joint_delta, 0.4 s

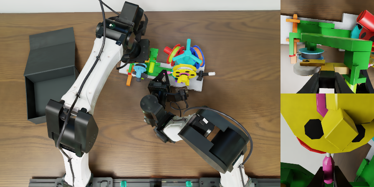R joints 49 119 45 60 62 87, 394 -36 127, 96 -25 -11, -17 -24 -96, 11. L joints -22 117 112 -66 12 -17, 424 48 196, 22 -30 -93, -13 -95 28, 16. Camera 42 40 915, 33 2 -94, 0 -100 -2

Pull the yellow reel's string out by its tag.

R502500502498502501489 L500500500500500500484
